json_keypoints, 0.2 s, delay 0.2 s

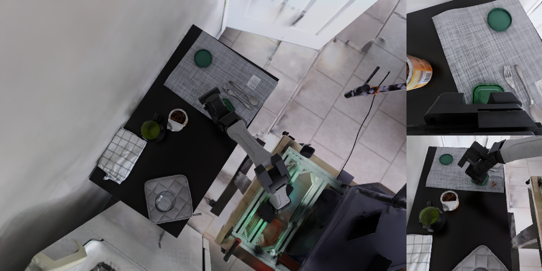R 451 -175 36, 40 -21 -89, -37 -93 5, 12. Camera 414 -2 1190, 3 -5 -100, -82 -58 0
{"arm": {"points": [402.9, -150.3, 143.1, 457.3, -160.3, 35.4, 445.3, -190.1, 36.9]}}

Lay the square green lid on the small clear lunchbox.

{"arm": {"points": [411.5, -150.5, 176.3, 473.9, -169.6, 75.1, 466.3, -188.1, 75.9]}}
